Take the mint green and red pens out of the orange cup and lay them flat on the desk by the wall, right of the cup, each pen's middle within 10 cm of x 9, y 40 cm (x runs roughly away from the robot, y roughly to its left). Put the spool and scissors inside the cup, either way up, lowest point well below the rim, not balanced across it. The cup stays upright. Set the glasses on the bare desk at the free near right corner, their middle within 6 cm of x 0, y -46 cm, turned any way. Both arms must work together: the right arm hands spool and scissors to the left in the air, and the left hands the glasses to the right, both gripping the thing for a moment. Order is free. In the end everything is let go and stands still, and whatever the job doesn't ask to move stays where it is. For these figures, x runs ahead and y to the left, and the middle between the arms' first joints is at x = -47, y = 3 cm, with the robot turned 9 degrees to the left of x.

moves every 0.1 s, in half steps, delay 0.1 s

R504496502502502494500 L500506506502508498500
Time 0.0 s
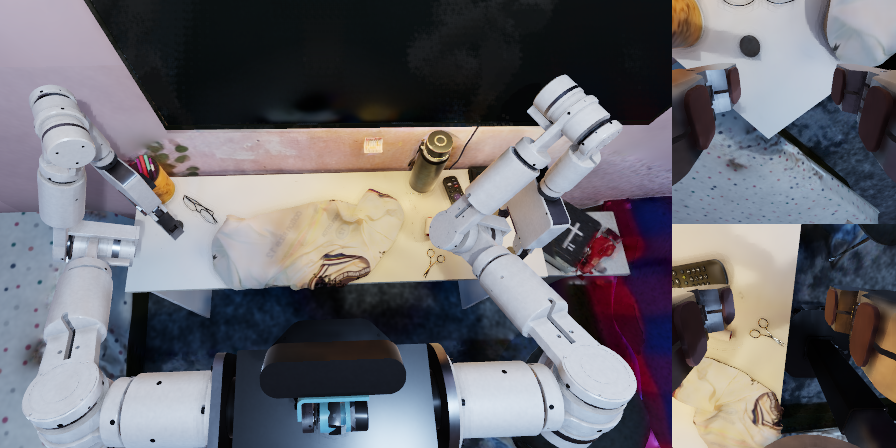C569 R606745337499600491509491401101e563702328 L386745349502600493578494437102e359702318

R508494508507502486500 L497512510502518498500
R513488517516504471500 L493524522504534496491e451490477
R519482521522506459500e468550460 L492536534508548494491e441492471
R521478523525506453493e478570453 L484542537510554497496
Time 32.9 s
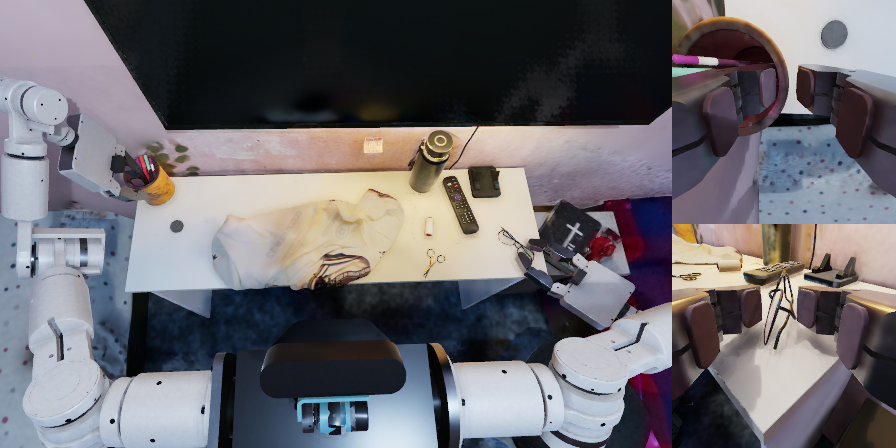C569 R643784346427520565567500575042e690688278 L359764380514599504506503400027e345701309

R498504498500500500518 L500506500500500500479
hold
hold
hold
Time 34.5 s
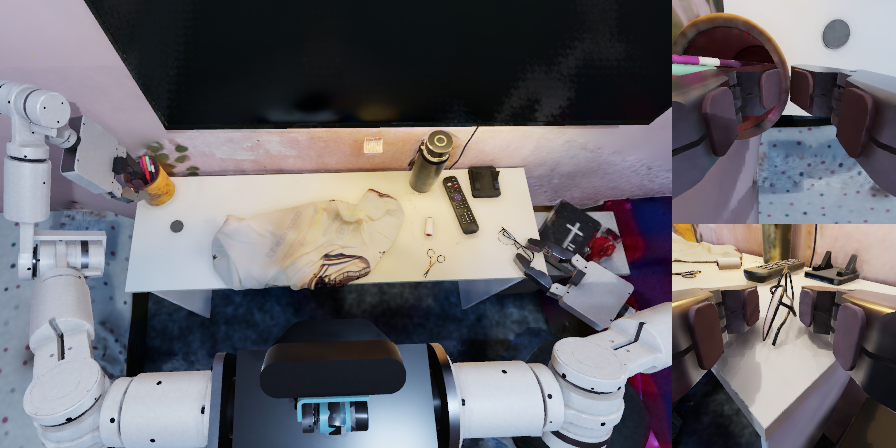C569 R643785346427521565567500575050e690689278 L359765380514599504506503400017e345702309

R500500500500500500506
hold
hold
R500500500500500500506
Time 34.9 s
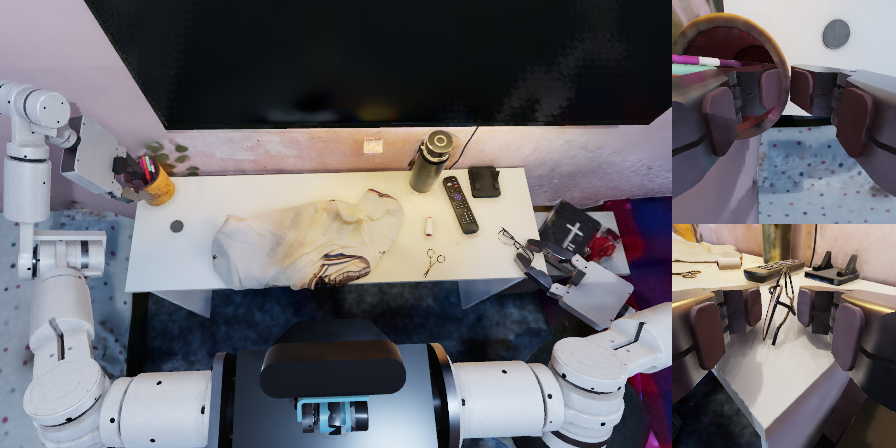C569 R643785346427521565567500575052e690689278 L359765380514599504506503400017e345702309

hold
hold
R500500500500500500505
hold
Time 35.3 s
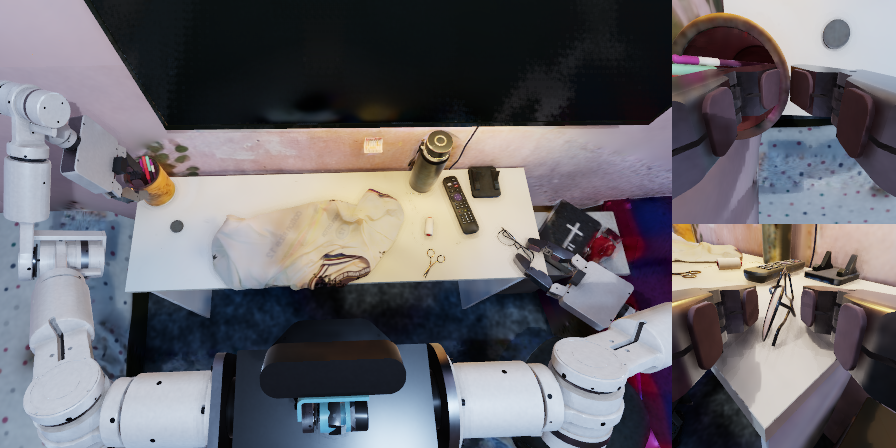C569 R643785346427521565567500575049e690689278 L359765380514599504506503400017e345702309

hold
R500500500500500500506
hold
hold
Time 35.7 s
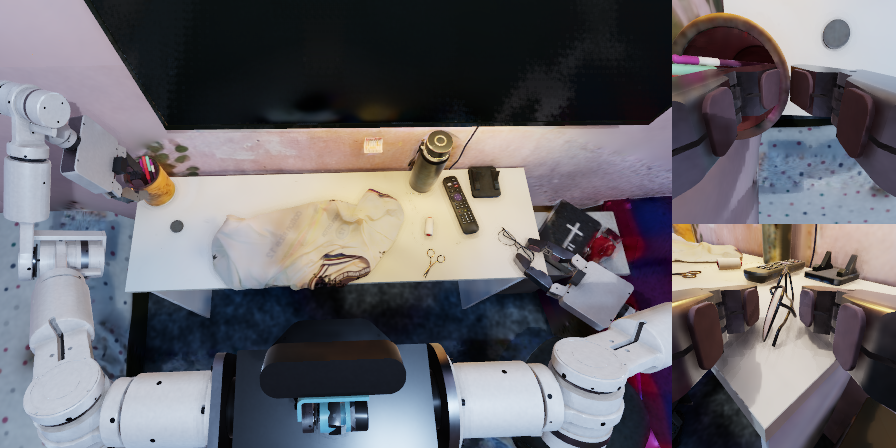C569 R643785346427521565567500575049e690689278 L359765380514599504506503400017e345702309

R500500500500500500507
hold
hold
R500500500500500500507
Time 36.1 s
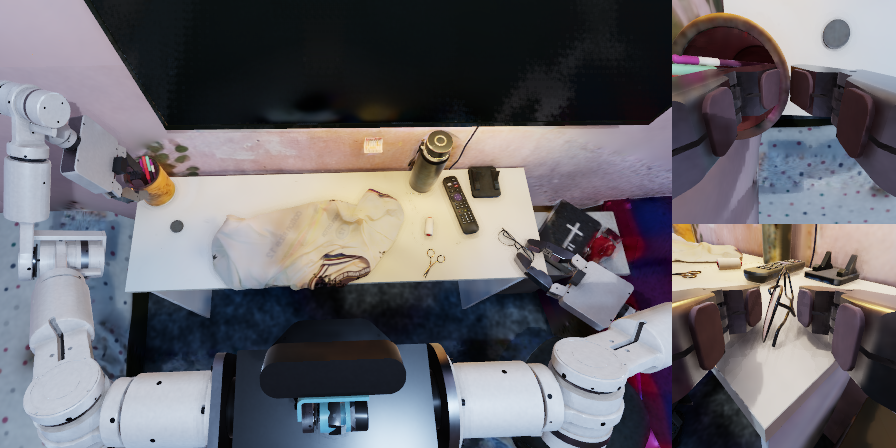C569 R643785346427521565567500575051e690689278 L359765380514599504506503400017e345702309

hold
hold
R500500500500500500507
hold
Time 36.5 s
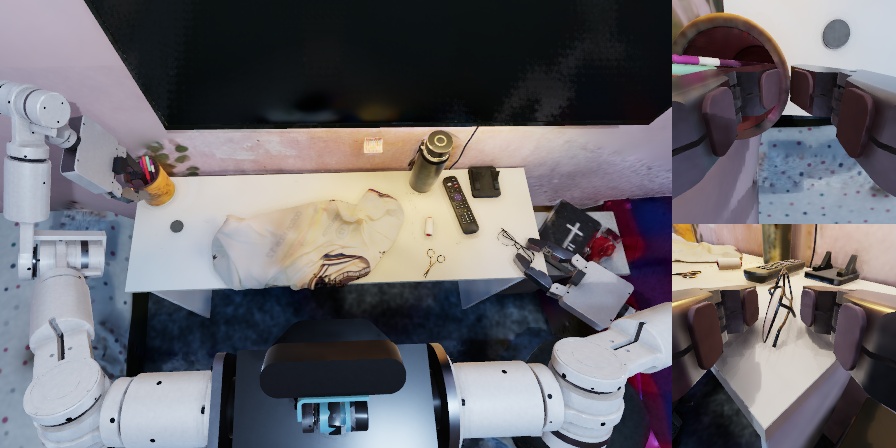C569 R643785346427521565567500575051e690689278 L359765380514599504506503400017e345702309

hold
R500500500500500500507
hold
hold
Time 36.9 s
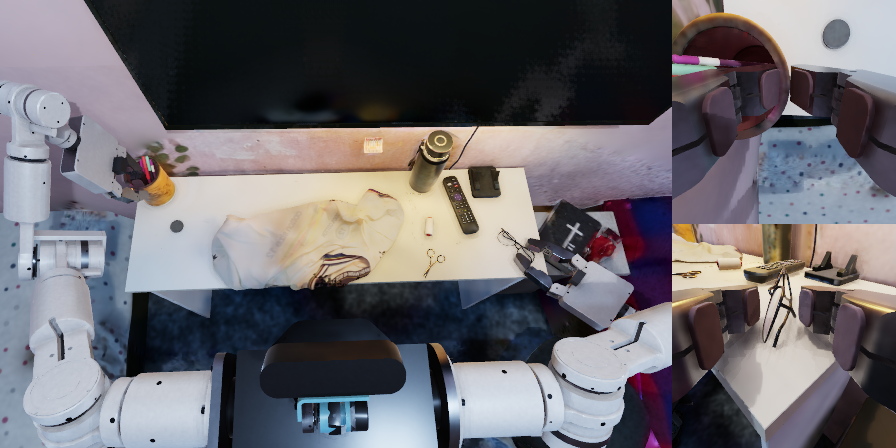C569 R643785346427521565567500575050e690689278 L359765380514599504506503400017e345702309

R500500500500500500506
R504496496500500500512 L502500494500496500500
R508492492500500500513 L505500488
R515480489 L516500493500482500500
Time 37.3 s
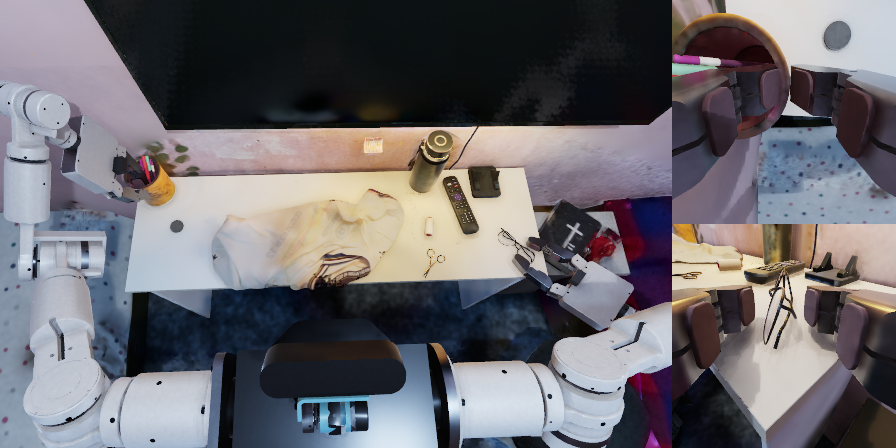C569 R643784346427520565566500575063e690687277 L360765379514599505511504401017e345704308

R517472485 L526500499500468500500
R511454485500504500500 L532502504500460500500
R501440482500506502507 L536502506498454500500
R470432494502510502500 L534500508498452500500
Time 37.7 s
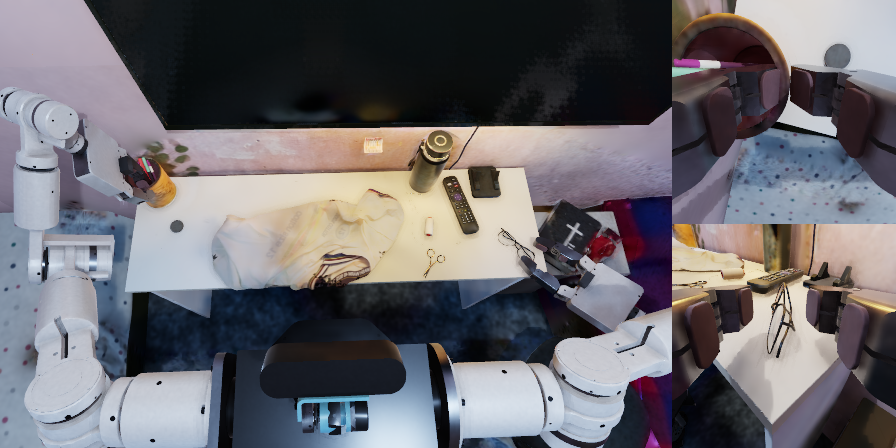C569 R644774342429520567569500573060e692677268 L366765380512599508542503409017e349708309

R440436505504514502500 L528500509500450498500
R409440511504524504500 L523500511500450498500
R393452512504532504500 L521502513498452498500
R379476512502542504496 L519500515498452496500
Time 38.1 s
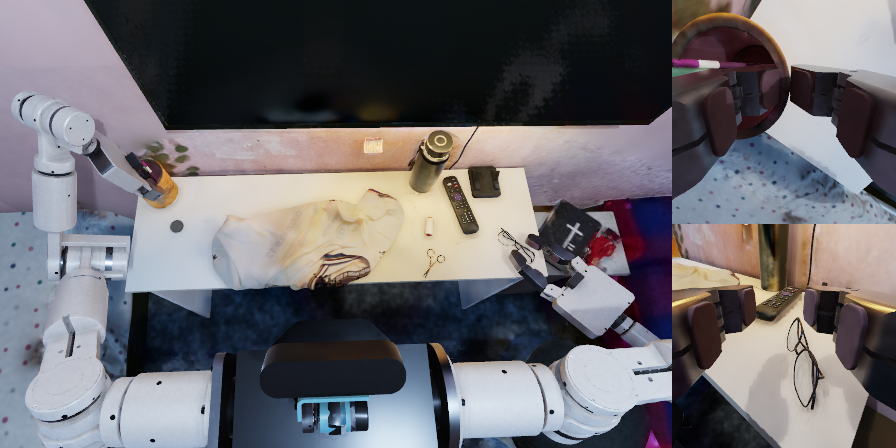C569 R629765344440518578579499561062e694670261 L370765382510599511570501428017e355712311

R373512507498548504500 L517500515500450496500
R362548493490550505500 L515500517500450496500
R356560488488552505500 L515502519498452494500
R355560486488552507496 L513500521498450494500
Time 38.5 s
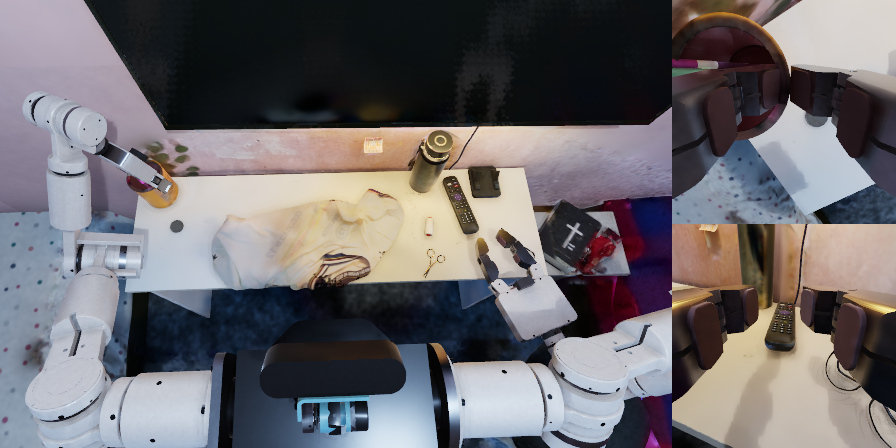C569 R600769348477517596597497523049e678707275 L373765386508599515593498464017e363714314

R356548492492552508493 L511500521498450494500
R362542497494550508505 L509500521498454494500
R370534501496548508500 L505500518496454494500
R406522501498534506500 L505500514498468496500
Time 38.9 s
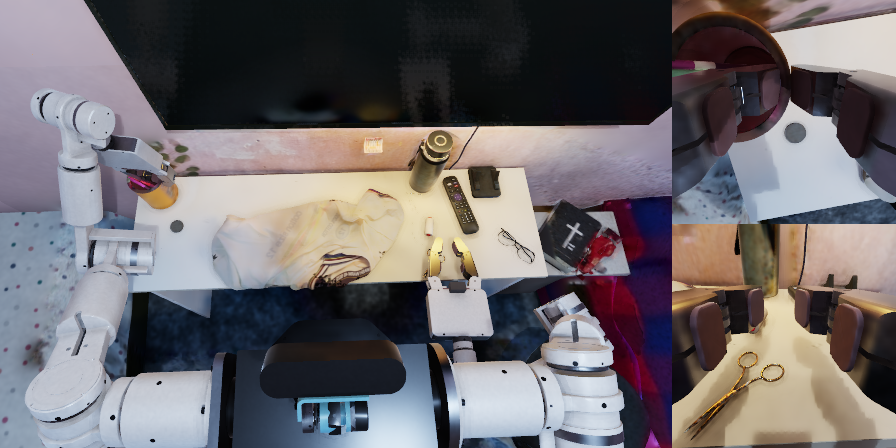C569 R575776348511520597599501488046e644752273 L373765389507599515600493497017e368715316

R438512501500520504500 L505500510500482498500
R476506501500510500500 L502500504500490498518
R492502500 L500500500500498498518
L500500500500500500506
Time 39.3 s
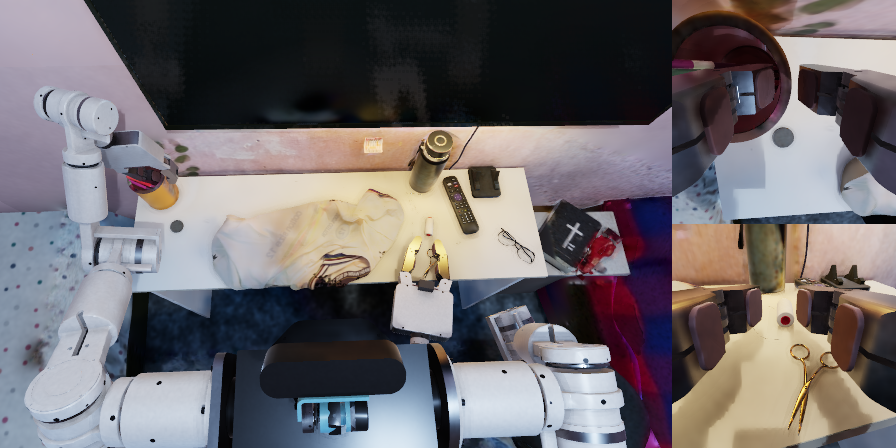C569 R569777349518520596598501482048e626762269 L374765390507598516600492503036e370715317

hold
hold
hold
hold
